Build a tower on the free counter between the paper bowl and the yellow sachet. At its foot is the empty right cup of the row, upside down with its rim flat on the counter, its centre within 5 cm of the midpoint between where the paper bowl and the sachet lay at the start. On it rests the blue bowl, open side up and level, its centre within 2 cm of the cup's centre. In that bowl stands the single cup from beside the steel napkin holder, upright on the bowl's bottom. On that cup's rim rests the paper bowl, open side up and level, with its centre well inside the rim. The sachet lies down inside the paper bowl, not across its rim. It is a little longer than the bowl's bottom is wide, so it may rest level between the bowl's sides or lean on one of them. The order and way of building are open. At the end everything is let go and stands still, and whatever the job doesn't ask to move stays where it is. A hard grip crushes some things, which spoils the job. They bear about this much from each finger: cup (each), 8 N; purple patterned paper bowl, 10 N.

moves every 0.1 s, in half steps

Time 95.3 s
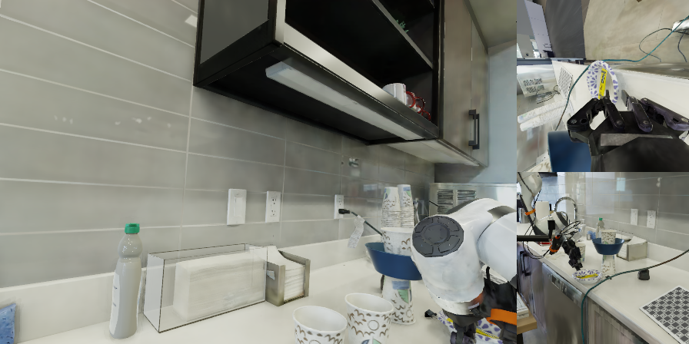C495 R621567396558563551453577458033e630434303

R515534524500504500489
R511530526500504500491
R508528527
R506526527
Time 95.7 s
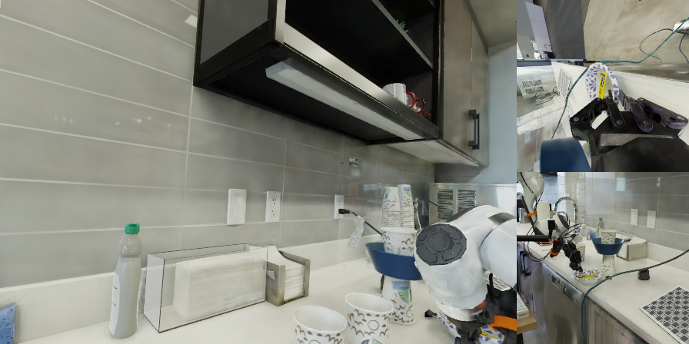C495 R624570397559563551453578458022e629434306

R505524525
R501520522
R497514520
R494512517
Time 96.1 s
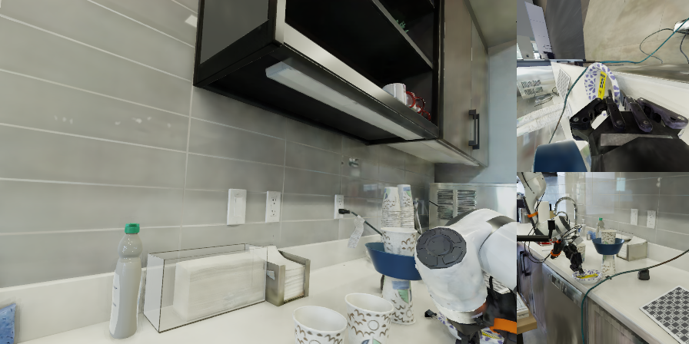C495 R625571398559563550452577458022e629435308

R494510515
R494510515
R494510513
R496508514504500497491
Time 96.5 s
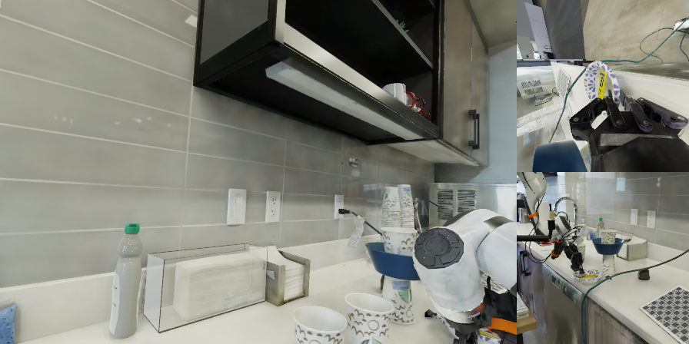C495 R624572399559563550452577459022e628435309

R497504510507500491491
R501498506512500485492
R502492502515502482500
R498472500510502487500
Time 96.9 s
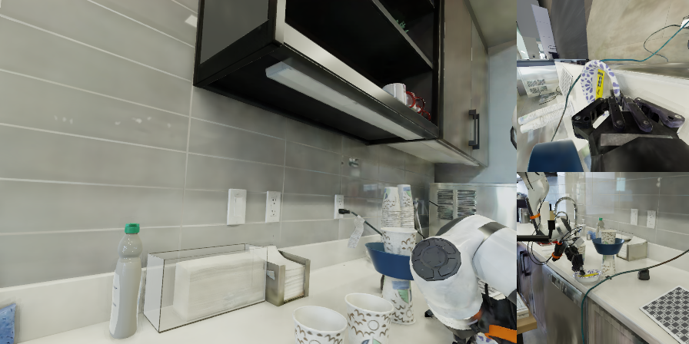C495 R624573400561559553455581462013e627436311

R496452497503500496500
R501430496493500505500
R506412489486502512500
R508412483484502516500
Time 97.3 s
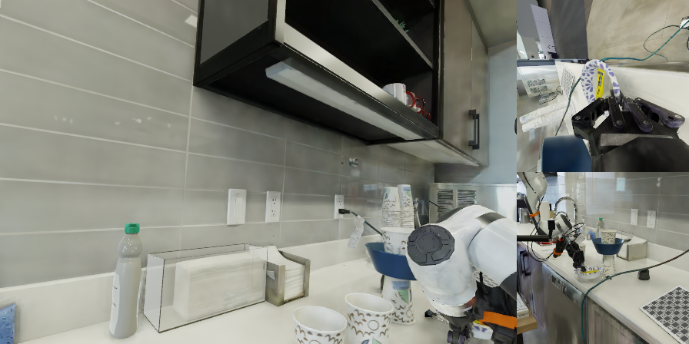C495 R623567402560562551453579460013e629435307

R511418479483500518500
R512444473488498513500
R512468469491498507500
R508486467494500503500
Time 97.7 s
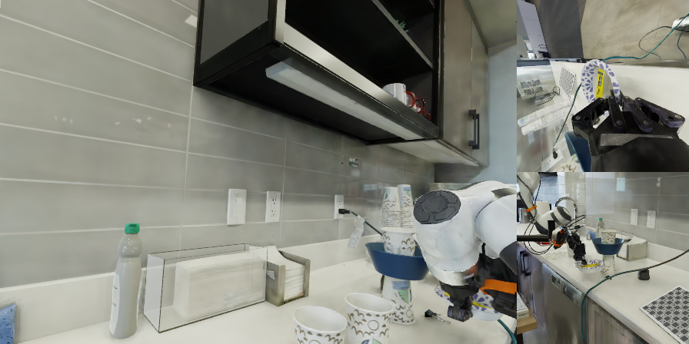C495 R624558402556567549449575457013e634433298

R506496469494500501500
R506498473494500501500
R503496476494500501500
R503494480
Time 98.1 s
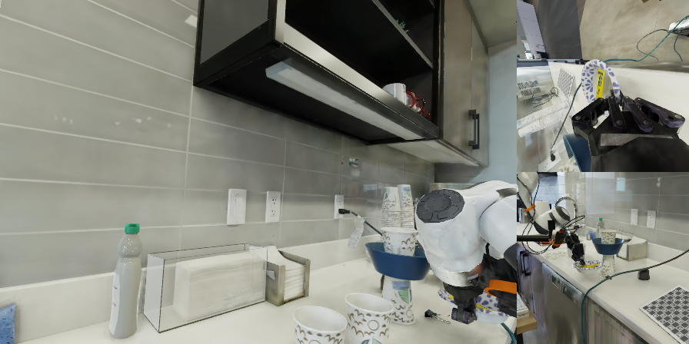C495 R625559400556568548448573456013e635433296

R502492486
R501494492
R501498496
hold
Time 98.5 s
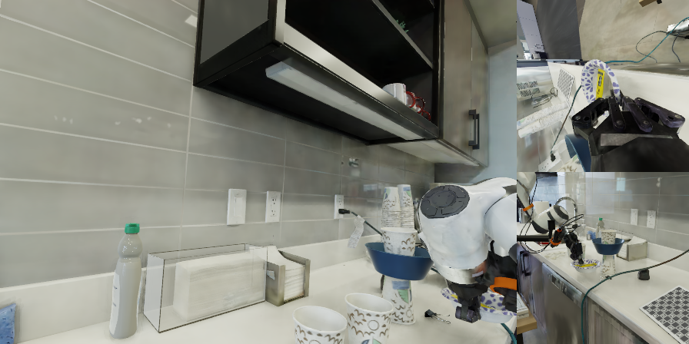C495 R625558399555568547448573455013e636432294

hold
R498502502
R497502504
R497502504
R497502504
R497502504
R497502504
R497502504
R508484497
R521466491
R536430485
R551398479
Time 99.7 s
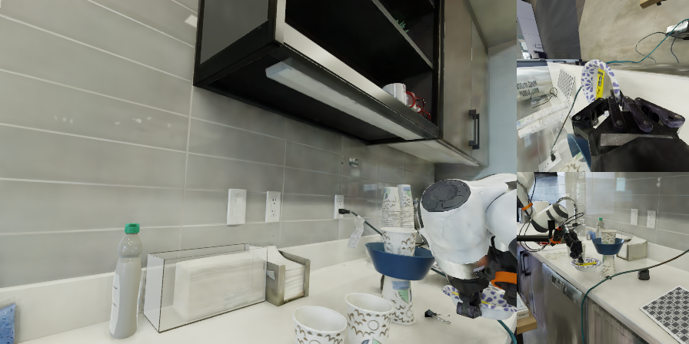C495 R626554399555569547448572454013e638432290

R553368481
R549350484
R525346497
R503350510
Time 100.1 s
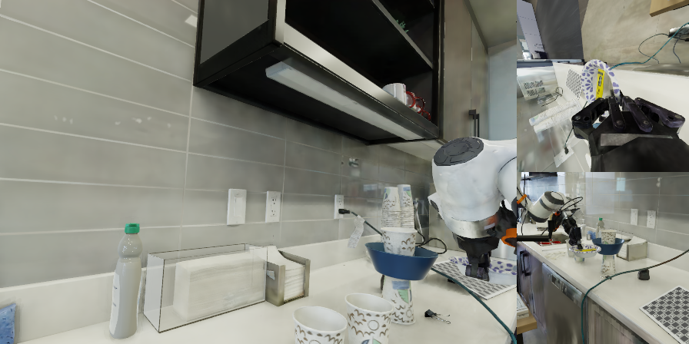C495 R630534399554569548447572455013e645434276

R476360529502502498500
R458370545
R440386557
R427398565
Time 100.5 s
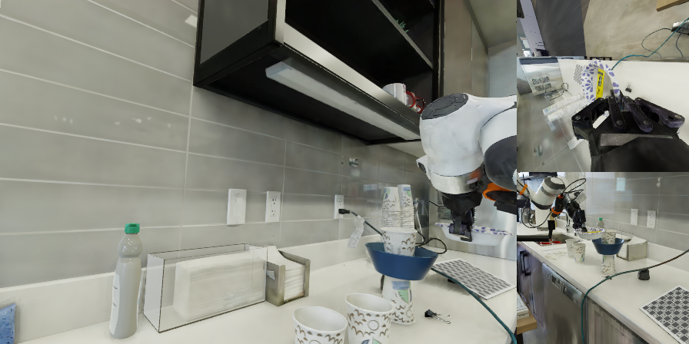C495 R623515405553569550447572456013e646434273

R421424564499504496500
R417446562497506496500
R422464554497506494500
R421480550497506494500
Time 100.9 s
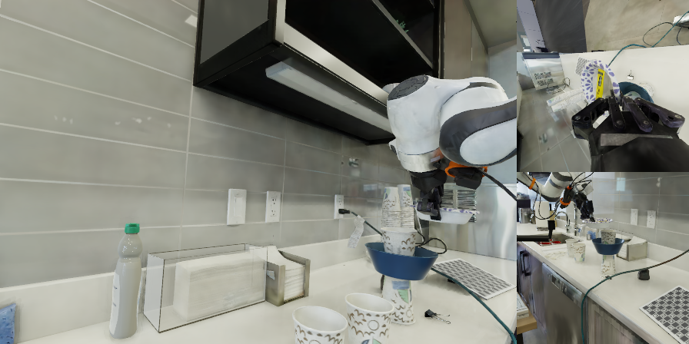C495 R610506412552569551447573456013e641433281

R417490547497506496500
R418496543499508496500
R443498533499510496500
R452502530501510496500
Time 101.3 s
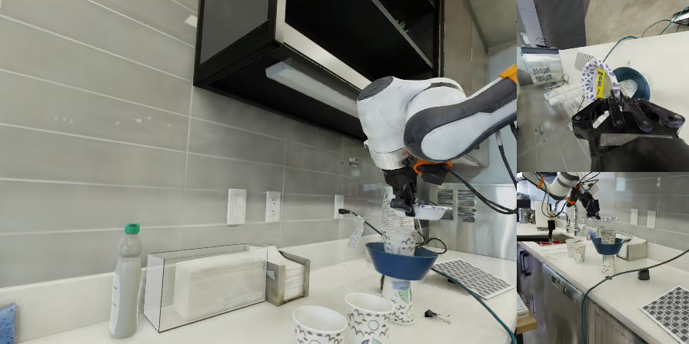C495 R598506417552569550449573454013e635432291

R458504527500510498500
R461504523500510498500
R463502519500510498500
R469502518502510498500
